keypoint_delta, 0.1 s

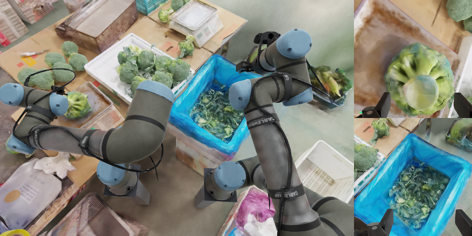R 313 616 559, 3 87 50, 100 -1 -4, 87. L -541 812 520, -2 88 47, 22 -45 86, 87. Camera 1051, 1 88 48, 100 -1 0

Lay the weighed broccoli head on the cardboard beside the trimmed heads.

L502508503501498504498502496
